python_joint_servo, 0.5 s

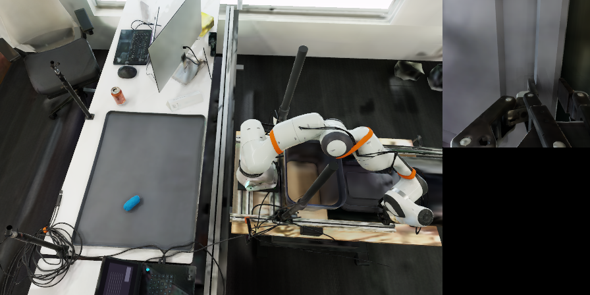R joints 11 -60 140 -80 58 108 133, 666 -145 39, -2 35 -94, 1 -94 -35, 29. Camera -101 -597 1481, -4 46 -89, 100 7 0
arm.servo_j([0.186, -1.055, 2.438, -1.397, 1.008, 1.891, 2.326])
arm.gripper.move(0.029)

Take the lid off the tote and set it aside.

arm.servo_j([0.174, -1.060, 2.444, -1.402, 1.019, 1.920, 2.312])
arm.gripper.move(0.000)
